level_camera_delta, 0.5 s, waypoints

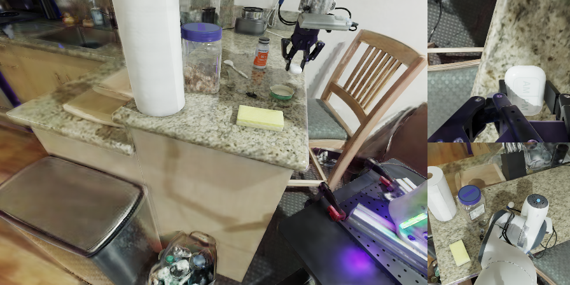R 300 271 724, -1 100 1, -100 -1 2, 45. Camera 313, 3 66 75, 100 -5 0

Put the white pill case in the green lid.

R504478499499500499459
